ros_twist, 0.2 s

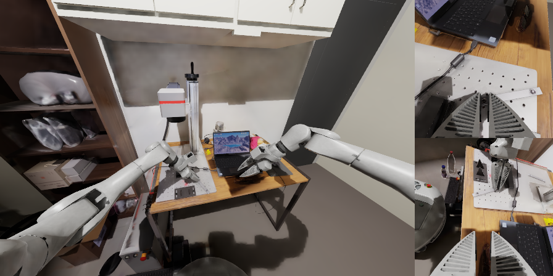R 523 -162 161, 19 55 -82, 93 17 33, 27. L 587 93 38, 25 -46 -85, -88 -47 -1, 14. Base. Camera 44 24 656, 87 1 -50, 1 -100 0

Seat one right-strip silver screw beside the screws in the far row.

right_twist: {linear: {x: 0.000, y: 0.000, z: 0.000}, angular: {x: 0.00, y: 0.00, z: 0.00}}
right_gripper: {position: 0.028}
left_twist: {linear: {x: 0.003, y: 0.012, z: -0.002}, angular: {x: 0.02, y: 0.00, z: 0.01}}
left_gripper: {position: 0.013}
cmd_vel: {linear: {x: 0.000, y: 0.000}, angular: {z: 0.00}}
